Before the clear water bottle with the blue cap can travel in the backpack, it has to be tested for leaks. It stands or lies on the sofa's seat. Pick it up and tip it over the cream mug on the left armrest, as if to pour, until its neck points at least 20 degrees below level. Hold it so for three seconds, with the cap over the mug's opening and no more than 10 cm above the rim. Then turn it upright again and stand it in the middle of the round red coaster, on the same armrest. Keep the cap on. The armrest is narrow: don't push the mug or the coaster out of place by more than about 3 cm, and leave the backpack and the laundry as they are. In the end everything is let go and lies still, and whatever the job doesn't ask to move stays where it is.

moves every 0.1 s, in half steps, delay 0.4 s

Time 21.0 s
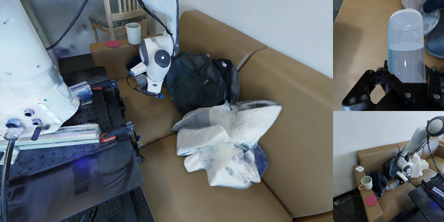C548 R477651436480586547571480568065e474488387

R454426562527462483490
R454426564527462483490
R454426564527464485490
R454426564528462487490
R452426562528462489490
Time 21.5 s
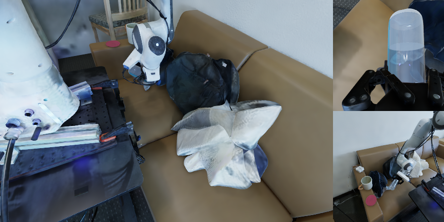C548 R468638445476581553548463579065e468477388

R452424562528462489490
R452424560528462491490
R452422560528460493490
R454422558528460495490
R454420558530462495490
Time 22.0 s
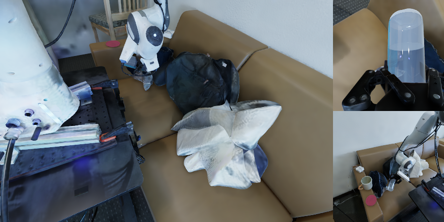C548 R460625456469575559527447581065e463469388

R454420556530462497490
R452420556530462497490
R454420556528462499490
R454418556530462499490
R458418558530462499490
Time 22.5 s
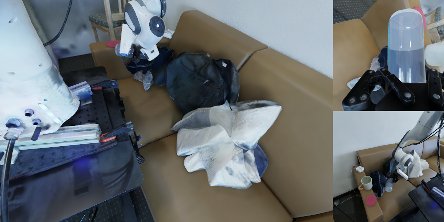C548 R452612465457566562507434575065e460463386

R460418562532462499490
R462418563532462499490
R462420565532462501490
R460420568532460503490
R461422570534460505490
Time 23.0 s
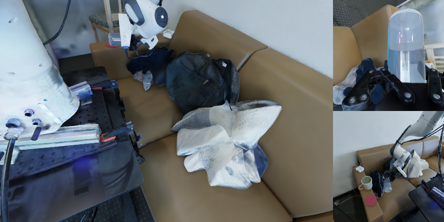C548 R443597473443556560491423563065e457458384

R461424572534458505490
R461430576534458507490
R459438578534456509490
R463458577528466509490
R471478571522476507490
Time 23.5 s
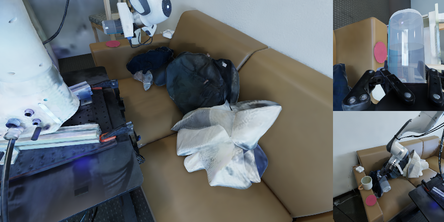C548 R434582481428544553479413544065e456457383

R478492563516484507490
R484498553512488506490
R488498546510490506490
R492498544510490504490
R492496542508492504490
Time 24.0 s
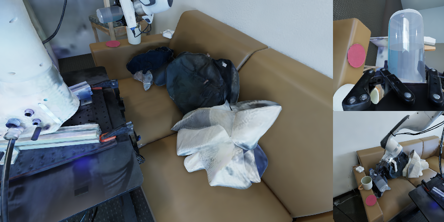C548 R426571490416535543474407526065e456459386

R492494542508492504490
R492494540508492504490
R493496536506494504490
R497500532504496504490
R499502528504496504490
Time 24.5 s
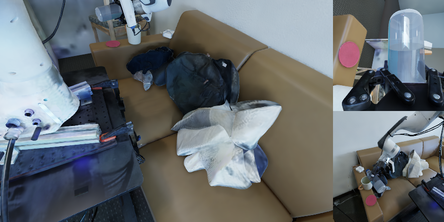C548 R424569494414532540474406521065e457462388

R501504526502496504490
R501504524502496504490
R501502524502498506490
R503502524
R505500522
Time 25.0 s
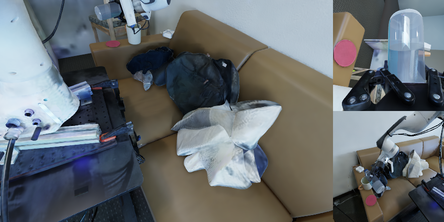C548 R423569496414532539474405519065e456463389

R507498516
R506496510
R504496502
R502496498
R500498496
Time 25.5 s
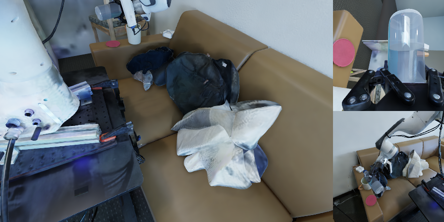C548 R422569498412529538476405518065e457466391

R500500494
R500500494
R500500494
R500498494
R498498494
R498498496
R498498496
R498496496496500508490
R498494494491500516490
R500494498485500529490
R502498504481502537490
R507500514482504543490
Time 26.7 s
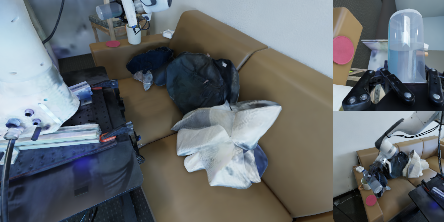C548 R423569500412529538477404518065e458468391

R513504524482506547490
R517502531482508549490
R519498537482510551490
R522494541482512551490
R524492541484512551490
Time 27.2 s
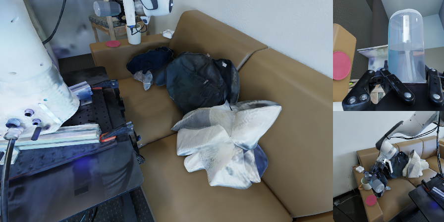C548 R421567497408519534492405529065e460471392

R521492539489510538490
R519492535497510526490
R515490533501508518490
R513488530502508512490
R511486528502508510490
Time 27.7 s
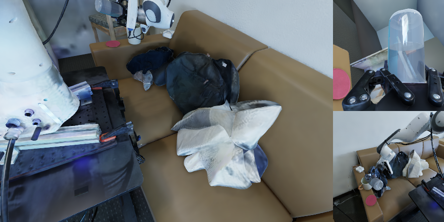C548 R422568498406500535515411543065e464482393

R511488526504508510490
R511494520504508508490
R509500514502506506490
R506504506
R502502502
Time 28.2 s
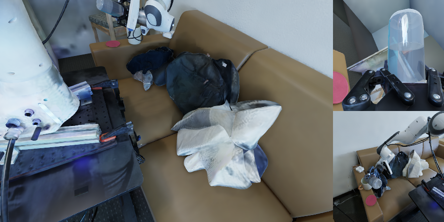C548 R423568500407495536521413544065e466486394

hold
R496498500
R496498500
hold
hold
